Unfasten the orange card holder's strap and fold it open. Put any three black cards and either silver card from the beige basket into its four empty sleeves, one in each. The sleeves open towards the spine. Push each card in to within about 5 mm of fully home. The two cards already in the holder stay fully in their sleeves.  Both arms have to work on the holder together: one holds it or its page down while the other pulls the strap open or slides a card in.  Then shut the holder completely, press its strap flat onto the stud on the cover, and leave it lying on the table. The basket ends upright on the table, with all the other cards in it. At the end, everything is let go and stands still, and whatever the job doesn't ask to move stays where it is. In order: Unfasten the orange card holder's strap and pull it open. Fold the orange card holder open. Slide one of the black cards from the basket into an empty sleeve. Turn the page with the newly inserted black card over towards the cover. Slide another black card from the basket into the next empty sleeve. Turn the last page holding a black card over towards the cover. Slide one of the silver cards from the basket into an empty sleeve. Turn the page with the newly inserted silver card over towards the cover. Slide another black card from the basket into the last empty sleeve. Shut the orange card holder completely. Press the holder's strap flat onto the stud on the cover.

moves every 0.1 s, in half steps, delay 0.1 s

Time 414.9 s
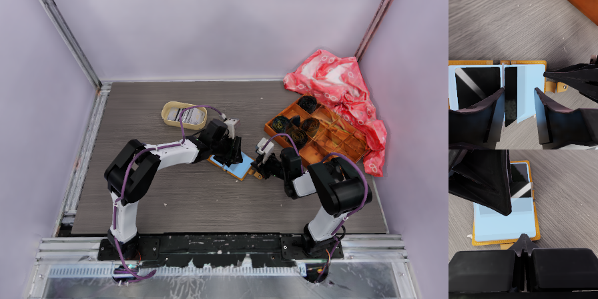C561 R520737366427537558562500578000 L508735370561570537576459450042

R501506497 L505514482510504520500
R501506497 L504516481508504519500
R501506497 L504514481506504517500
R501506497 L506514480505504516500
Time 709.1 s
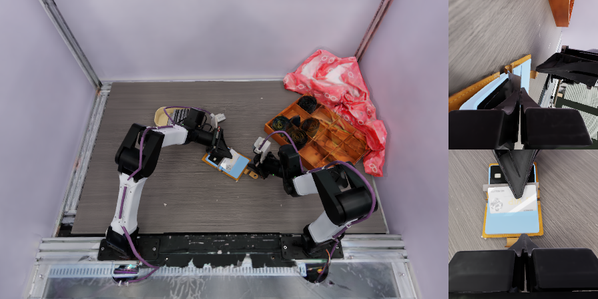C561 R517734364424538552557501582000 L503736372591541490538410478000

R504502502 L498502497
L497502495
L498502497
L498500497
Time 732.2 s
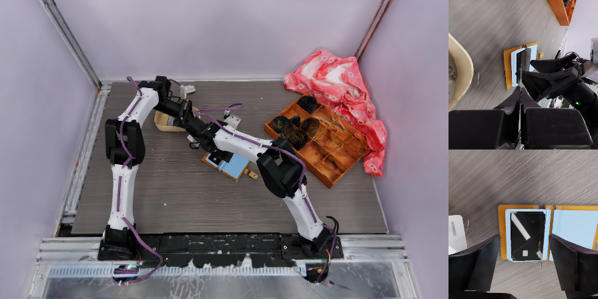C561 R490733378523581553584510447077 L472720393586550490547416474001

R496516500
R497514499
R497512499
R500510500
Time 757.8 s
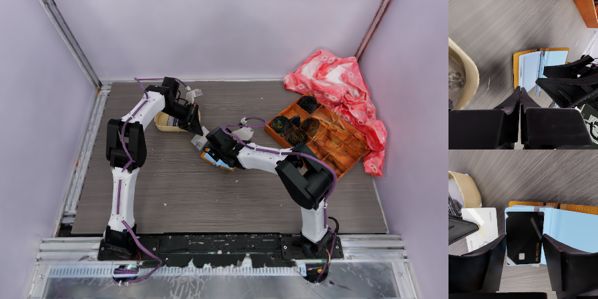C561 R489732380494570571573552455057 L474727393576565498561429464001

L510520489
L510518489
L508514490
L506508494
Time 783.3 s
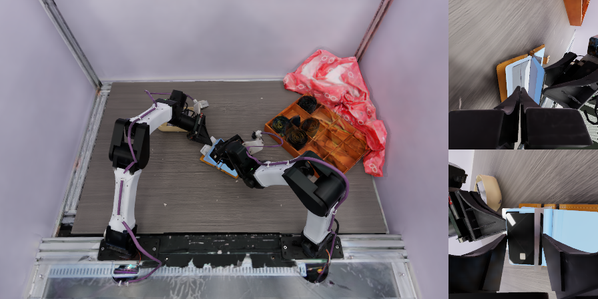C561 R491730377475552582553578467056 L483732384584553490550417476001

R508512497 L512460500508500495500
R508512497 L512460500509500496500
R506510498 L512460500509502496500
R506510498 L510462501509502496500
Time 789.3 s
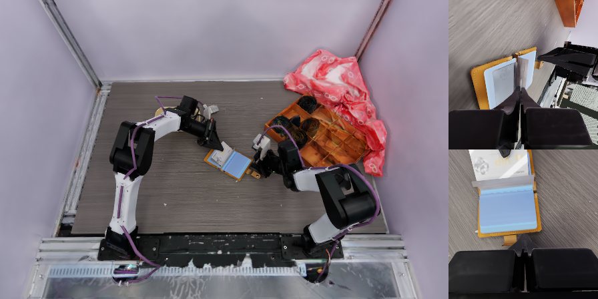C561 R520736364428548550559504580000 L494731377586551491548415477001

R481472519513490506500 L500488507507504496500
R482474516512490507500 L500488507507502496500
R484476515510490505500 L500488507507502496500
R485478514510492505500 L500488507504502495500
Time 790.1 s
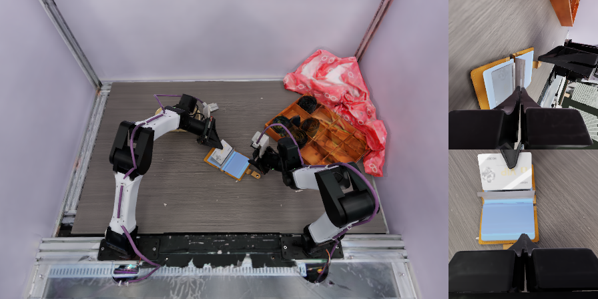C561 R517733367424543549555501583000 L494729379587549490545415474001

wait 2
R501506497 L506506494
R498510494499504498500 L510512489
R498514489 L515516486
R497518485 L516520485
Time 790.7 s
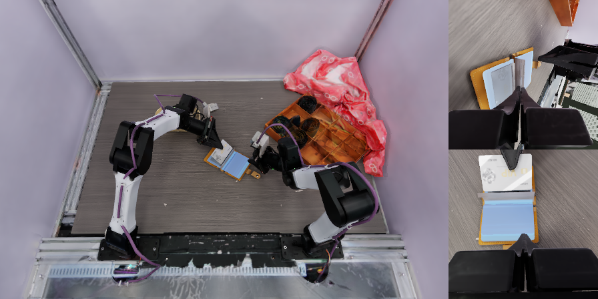C561 R517732367424542550555500583000 L494729379587549491545415474001

R501526483496506498500 L516520485
R501534480493506497500 L519516485
R500536478492504498500 L517512489
R500534481492504498500 L512512490
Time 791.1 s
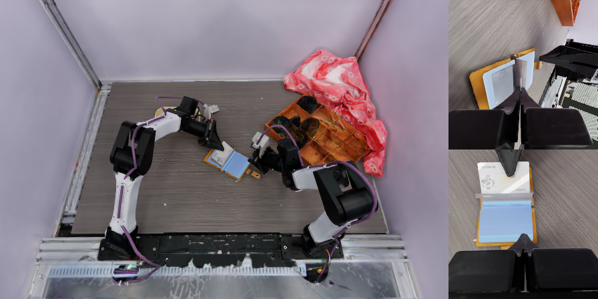C561 R517733367425541551556499583000 L495731378587548490545414474001

R500532481494504499500 L509510492
R500530481494504499500 L506510491
R501530480493504497500 L508512490
R500528481493504497500 L508512490
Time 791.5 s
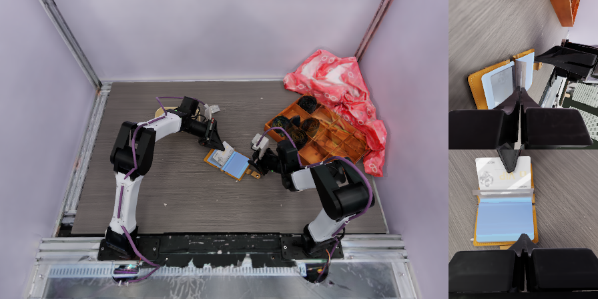C561 R517736367425541552556499583000 L496731378587548491544414474001

R501524483493504497500 L506510491
R500522481492502498500 L505506497
R501522480492502498500
R501520480492502498500 L498502504
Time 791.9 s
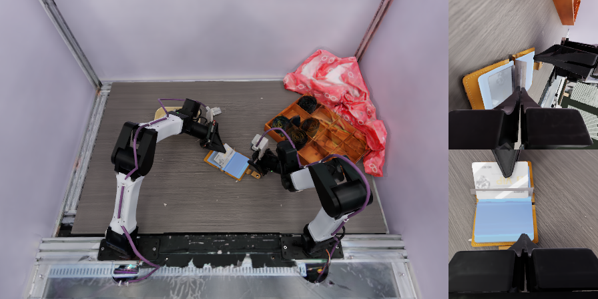C561 R517736368425541552556498583000 L497732376587548490544414475001

R501520480492502498500 L498502504
R501518480492502498500 L497502502
R501516480492502498500
R501512487
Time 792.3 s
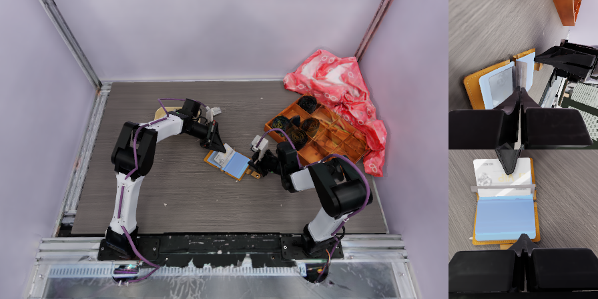C561 R517737367425542552556499583000 L497732376587549490545414475001

R501512490
R502512489
R502510489
R502510489
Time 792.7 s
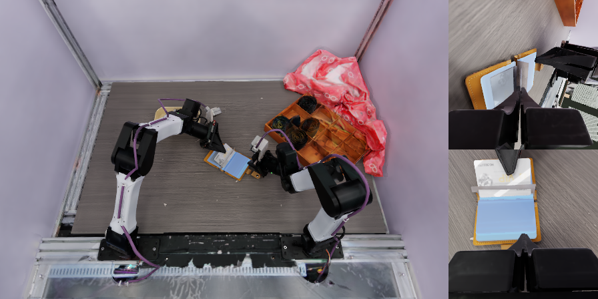C561 R517737367426541552557499582000 L497733376587549490546415475001

R502510489
R502510489
R501510490
R501510490
R502510492
R502510492
R502508492
R501508494
R501508494
R501506494
R501506494
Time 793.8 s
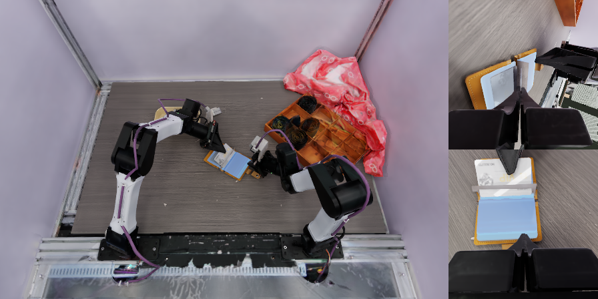C561 R517737366426542552557500582000 L496733376586549490546415475000

R501506494
R502506496
R502506496
R502506496
R501506494
R501506494
R502506496
R502506496
R502506496 L503498498499502498500
R501506497 L507500496
R501506497 L507502496
R501504497 L509504496
R501506497 L509506496
R501506497 L508508497
R501504497 L508510497
R501504497 L508512497
R501504497 L508512497
R501504497 L508512497
R501504497 L508510497
R501504497 L508510497
R501504497 L508510497
R501504497 L508510497
R501504497 L505510497
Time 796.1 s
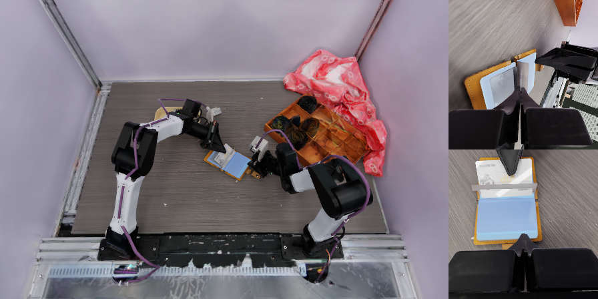C561 R517737366426542552557500582000 L497733376587549491545415473001

R501504497 L501510497
R501504497 L499510498
R501504497 L498510497
R501504497 L499506498
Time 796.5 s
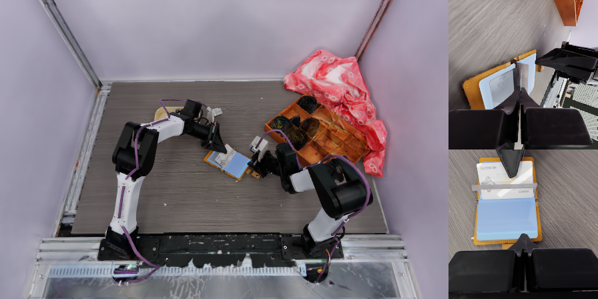C561 R517737366426542552557500582000 L498734376587549490545415474001

R501504497
R501504497
R501504497
R501504497 L498492501
R501504497 L497488502
R501504497 L497482502
R501504497 L497478502
R501504497 L497478502
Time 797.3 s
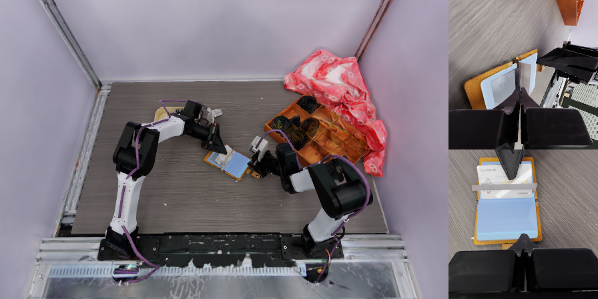C561 R517737366426542552557500582000 L498734375587549489545414475001

R501504497 L498478504
R501504497 L499478506
R501504497 L499478506
R501504497 L499478506
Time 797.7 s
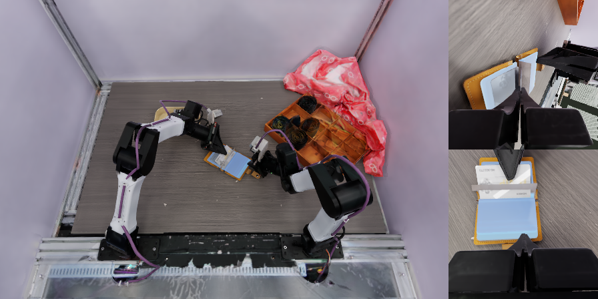C561 R517737366426542552557500582000 L497734375586549489545414476001

R501504497 L499480506
R501504497 L500482504
R501504497 L501484502
R501504497 L501486502
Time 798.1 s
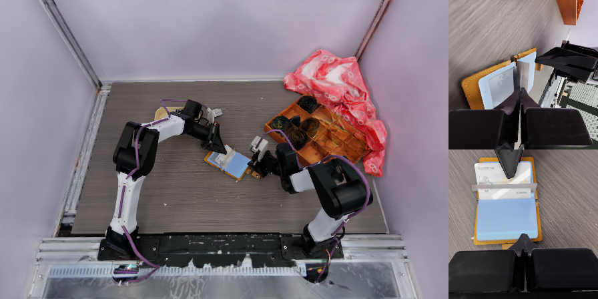C561 R517737366426542552557500582000 L497733375586549489546414476001

R501504497 L501486502
R501504497 L499488503
R501504497 L501490502
R501504497 L501492502
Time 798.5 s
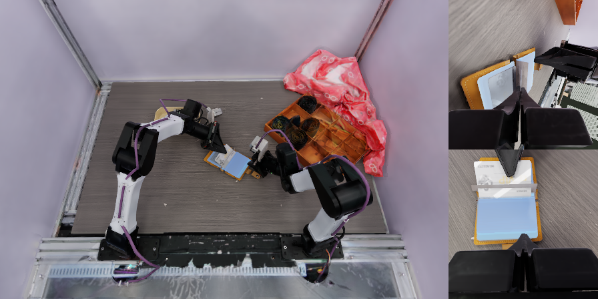C561 R517737366426542552557500582000 L497732376587549489545414475000

R501504497 L501496502
R501504497
R501504497 L504500500
R501504497 L508500497
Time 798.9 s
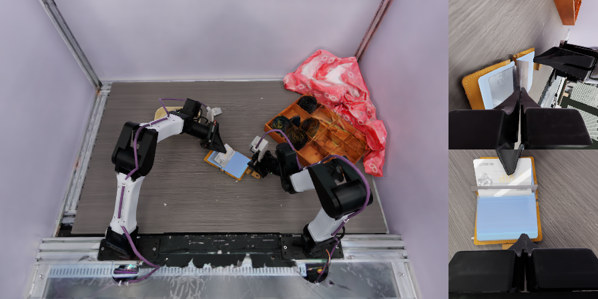C561 R517737366426542552557500582000 L497732376587549489545414475000

R501504497 L508502497
R501504497 L509504496
R501504497 L508506497
R501504497 L508506497
R501504497 L508506497
R501504497 L508506497
R501504497 L508506497
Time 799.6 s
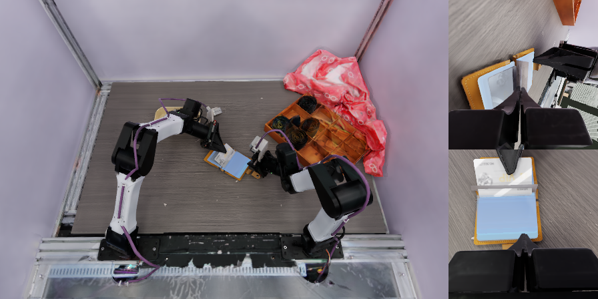C561 R517737366426542552557500582000 L497732376587549490545414475000

R501504497 L507506496
R501504497 L507504496
R501504497 L507504496
R501504497 L503502498
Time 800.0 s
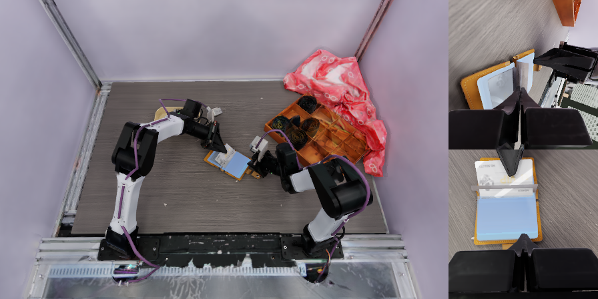C561 R517737366426542552557500582000 L498732376587549490545414475000

R501504497
R501504497
R501504497
R501506497
R501504497 L502504496500504500500
R501504497 L502508496
R501504497 L502510496
R501504497 L501512497
R501504497 L501514497
R501504497 L501518497
R501504497 L501518497
R501504497 L501520497
R501504497 L501520497
R501504497 L501520497
R501504497 L501520497
R501504497 L501520497
R501504497 L501520497
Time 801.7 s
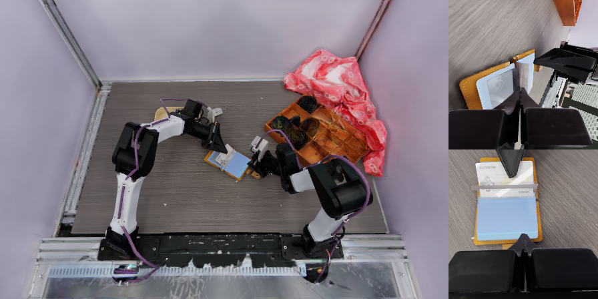C561 R517737366425542552557500582000 L498733376587549490545415474000

R501504497 L501518497
R501504497 L501518497
R501504497 L499514498
R502504499 L499512498
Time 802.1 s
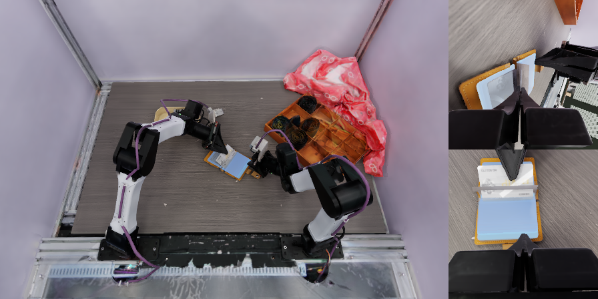C561 R517737366425542552557500582000 L499734375587548489544414473000

R502506499 L497510499
R502506499 L496508500
R502504499 L496508500
R502506499 L496508500
R502506499 L496508500
R502506499 L496508500
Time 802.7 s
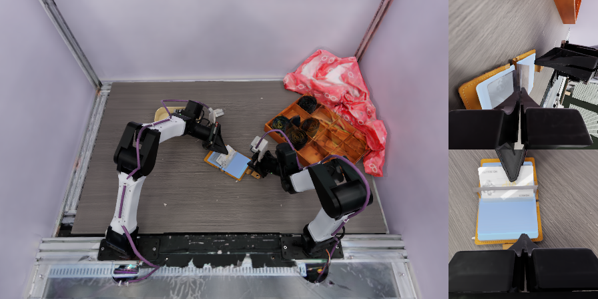C561 R517737366425542552557500582000 L499734375587547488543414473000

R502504499 L496508500
R502506499 L496506500
R502506499 L497506499
R502504499 L497506499
R502506499 L497506499
R502506499 L497506499
R502504499 L497506499
R502504499 L492504503
R502506499 L487502506
R502504499 L482498509
R502506499 L479496511
R502506499 L480496510
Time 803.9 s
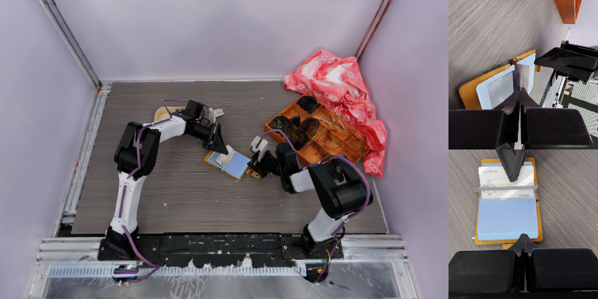C561 R517737366425542552557500582000 L499734375587548488543414474001

R502504499 L482492509
R502504499 L484486508
R502504499 L487480509
R502504499 L489474509
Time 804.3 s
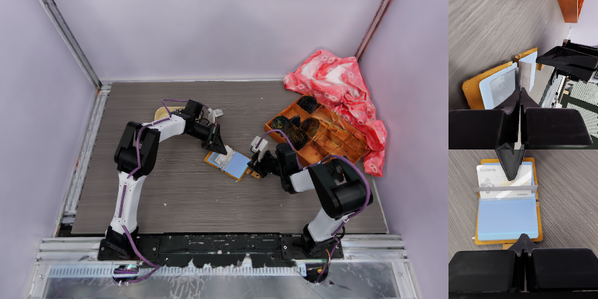C561 R517737366425542552557500582000 L498734375586549487545414475001

R502506499 L492472510505498497500
R502506499 L492472510505498497500
R502504499 L492474510505498497500
R502504499 L492474510505498497500
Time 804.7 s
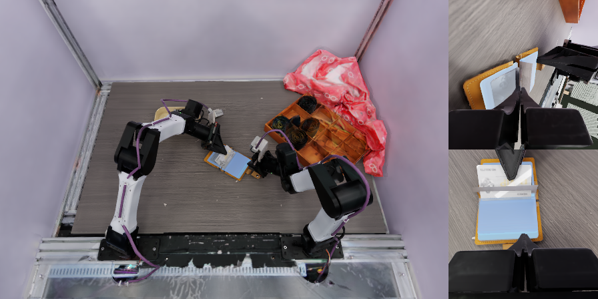C561 R517737366425542552557500582000 L497734375586550487546415475001

R502506499 L492472510504498495500
R502506499 L492472510504498495500
R502506499 L493472507504498495500
R502506499 L494474506504498495500
R502506499 L498474504504500495500
R502504499 L501474502505502497500
R502504499 L504478500504502495500
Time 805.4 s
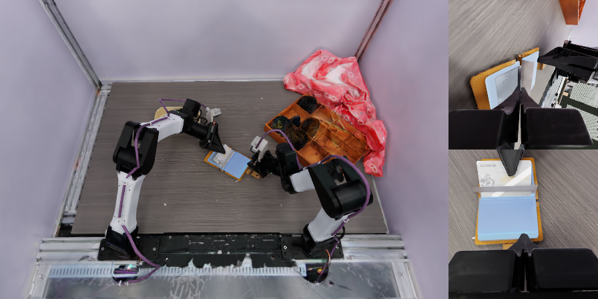C561 R517737366425542552557500582000 L496733376586550488546415476001

R502504499 L504486500
R502504499 L506492501
R502504499 L504498500
R502504499
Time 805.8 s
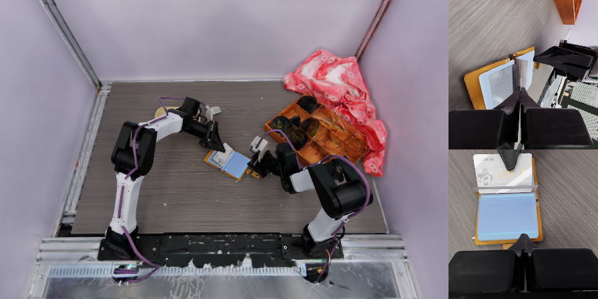C561 R517737366425542552557500582000 L496731376586549489546415475001

R502504499
R502504499
R502504499
R502504499
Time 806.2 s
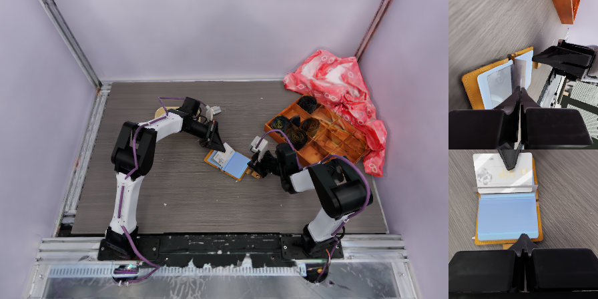C561 R517737366425542552557500582000 L496731376587548489545414475001

R502504499 L500504500
R502504499 L500504500
R502504499 L500504500
R502504499 L500504500
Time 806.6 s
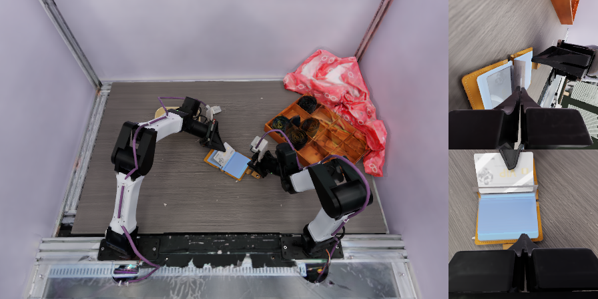C561 R517737366425542552557500582000 L496731376587548489544414474001

R502504499 L505506497
R502504499 L507506493
R502504499 L507506493
R502504499 L509508492
R502504499 L513506491
R502504499 L512504492
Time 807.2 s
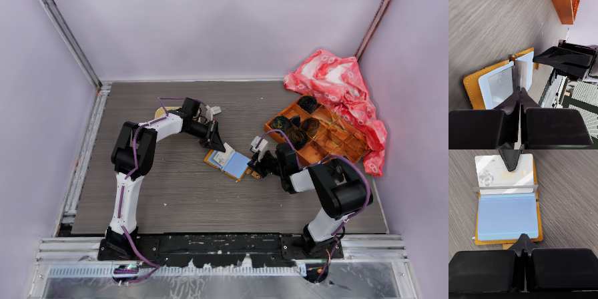C561 R517737366425542552557500582000 L497731376587548489544414473001

R502504499 L511504491
R502504499 L507502493
R502504499 L506502494
R502504499 L507500496
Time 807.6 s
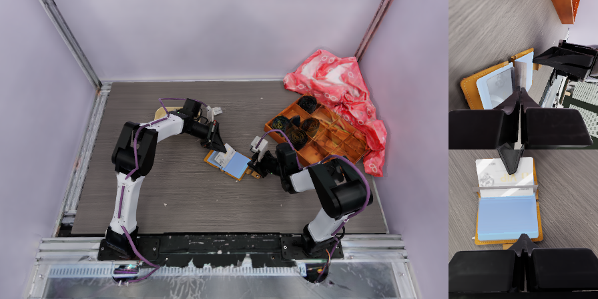C561 R517737366425542552557500582000 L497732376587548489543414473001

R502504499 L507500496
R502504499 L504502495
R502504499
R502504499
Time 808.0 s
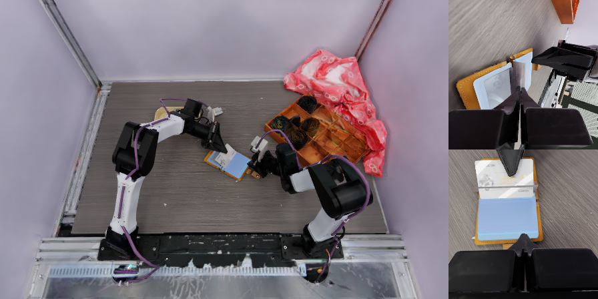C561 R517737366425542552557500582000 L498732375587548488544414474001

R502504499
R502504499
R502504499
R502504499
R502504499
R502504499
R502504499 L498500504
R502504499 L497500507
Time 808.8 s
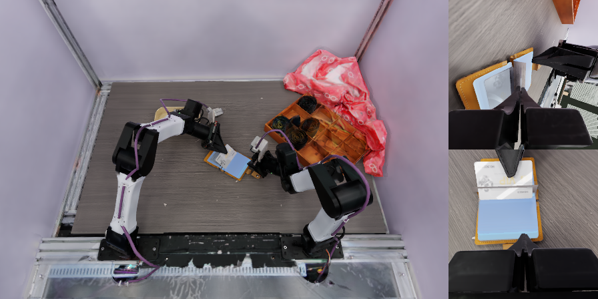C561 R517737366425542552557500582000 L498732375587548488544414475000

R502504499 L495500508
R502504499 L494502506
R502504499 L494502506
R502504499 L494504506
R502504499 L494504506
R502504499 L494504506
R502504499 L494504506
R502504499 L496504505
R502504499 L498504504
R502504499 L498504504
R502504499 L498502504
R502504499 L499502503
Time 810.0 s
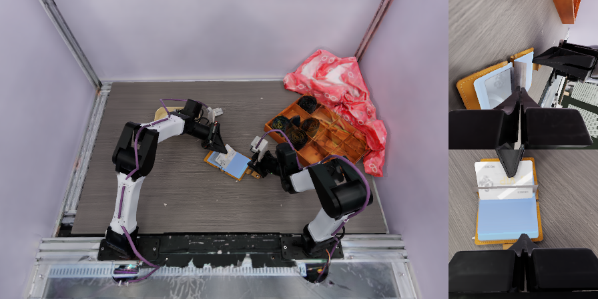C561 R517737366425542552557500582000 L498732375587548489544414474001

R502504499 L499504503
R502504499 L498506501
R502504499 L497506499
R502504499 L497508499
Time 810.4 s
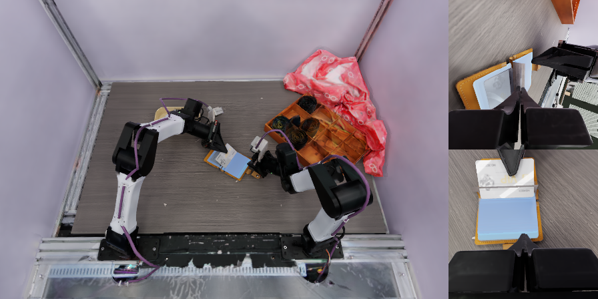C561 R517737366425542552557500582000 L498731376587548489544414473001

R502504499 L497508499
R502504499 L499508498
R502504499 L499508498
R502504499 L499506498
R502504499 L499506498
R502504499 L499506498
R502504499 L500504500
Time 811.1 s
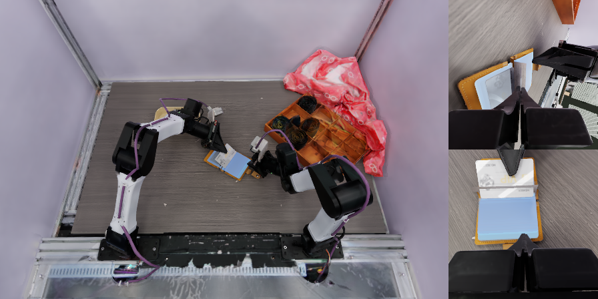C561 R517737366425542552557500582000 L498732376587548489544414474000

R502504499
R502504499
R502504499
R502504499
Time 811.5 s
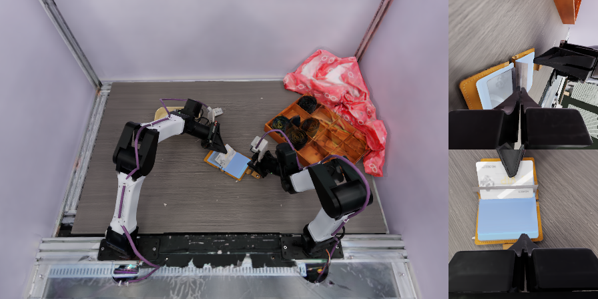C561 R517737366425542552557500582000 L498733376587548488544414474000

R502504499
R502504499 L502500499
R502504499 L503502498
R502504499 L503504498
R502504499 L503506498
R502504499 L503508498
R502504499 L503510498
R502504499 L503510498
R502504499 L503510498
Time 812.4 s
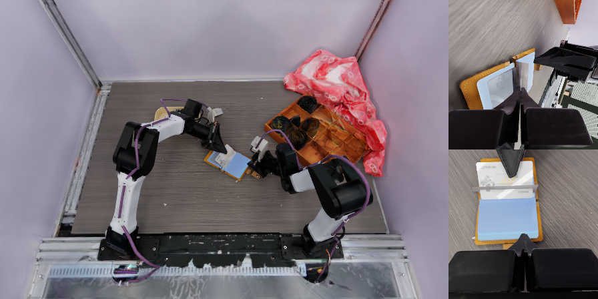C561 R517737366425542552557500582000 L498733375587548488544414475000

R502504499 L503508498
R502504499 L503506498
R502504499 L503506498
R502504499 L503506498
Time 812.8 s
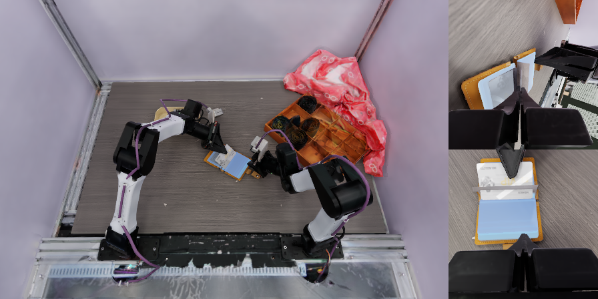C561 R517737366425542552557500582000 L498733376587548488544414474001

R502504499 L503506498
R502504499 L502506496
R502504499 L501506494
R502504499 L501504497
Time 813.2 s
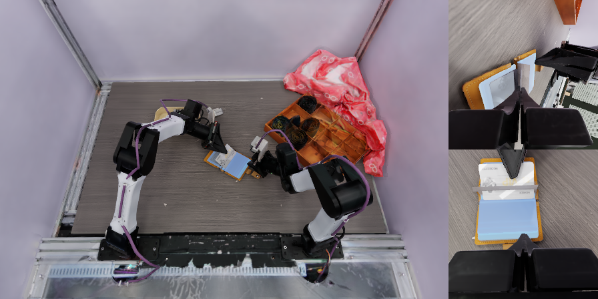C561 R517737366425542552557500582000 L498734376587548489544414473001

R502504499
R502504499
R502504499
R502504499
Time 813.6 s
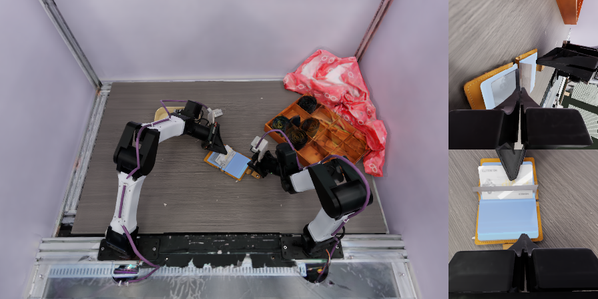C561 R517737366425542552557500582000 L498734376587548489544414474001

R502504499
R502504499 L498496501
R502504499 L495496503501498502500
R502504499 L495494503
R502504499 L495490503
R502504499 L498486501
R502504499 L498482501
R502504499 L497478499
R502504499 L499476498
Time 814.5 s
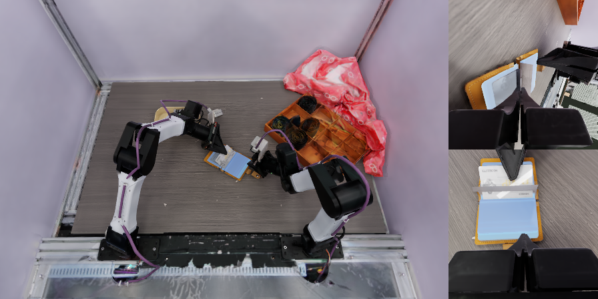C561 R517737366425542552557500582000 L498735376587549489545414475000

R502504499 L503476498
R502504499 L505476497
R502504499 L507476496
R502504499 L508478497
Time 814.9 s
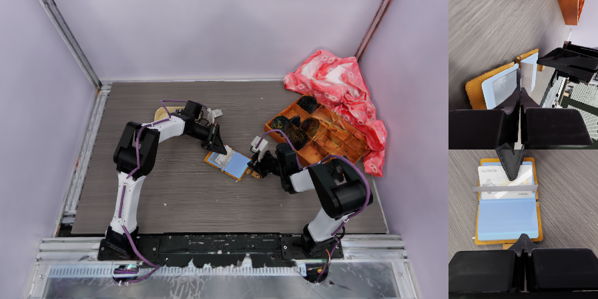C561 R517737366425542552557500582000 L498735375586549489546414476000

R502504499 L506478498
R502504499 L505478497
R502504499 L505476497
R502504499 L507478496
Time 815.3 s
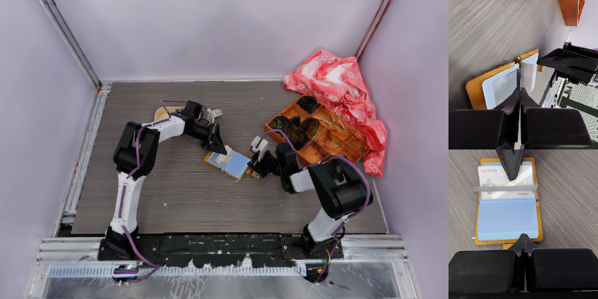C561 R517737366425542552557500582000 L498735375586549489546414477001

R502504499 L505478497
R502504499 L505478497505502497500
R502504499 L506476498505502497500
R502504499 L506476498505502497500
R502504499 L506478501505500497500
R502504499 L503482501
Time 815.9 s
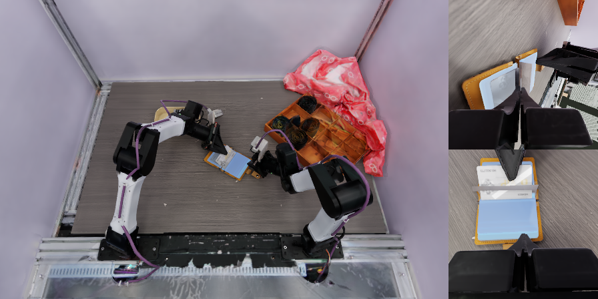C561 R517737366425542552557500582000 L498733375586550490546415476001

R502504499 L504488500
R502504499 L504492500
R502504499 L504494500
R502504499 L503494498
